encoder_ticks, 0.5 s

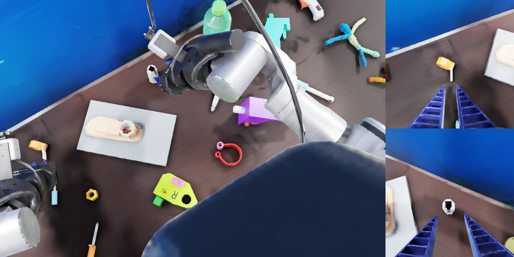R joints -26 -22 13 -93 -30 60 -98, 508 -136 73, 62 34 -71, 48 -88 0, 48. L joints -13 22 -4 -100 27 62 98, 464 217 49, 61 -22 -77, -34 -94 0, 21. Camera 136 6 878, 25 -15 -96, -52 -85 0
1755,1803,2199,991,1705,2728,930,48,1899,2300,2001,910,2353,2758,3162,21

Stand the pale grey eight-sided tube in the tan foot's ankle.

1735,1810,2207,1039,1691,2704,905,47,1898,2299,1999,912,2354,2757,3163,21
